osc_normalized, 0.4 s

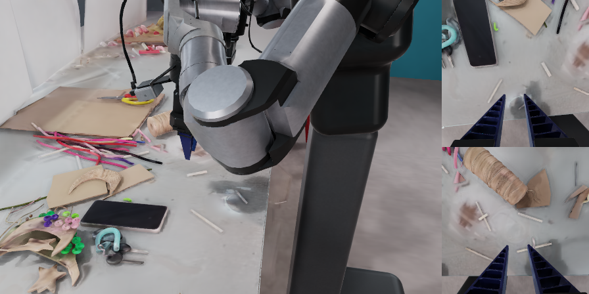R 266 -170 123, 21 3 -98, 3 -100 -2, 33. L 257 187 125, 15 -4 -99, -5 -100 3, 32. Camera 71 831 520, 16 -85 -50, -98 -19 0

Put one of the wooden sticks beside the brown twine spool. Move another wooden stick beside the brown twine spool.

[-0.180, 0.026, -0.041, -0.014, 0.186, -0.014, 0.55, -0.143, -0.081, -0.039, 0.031, 0.129, 0.050, 0.55]
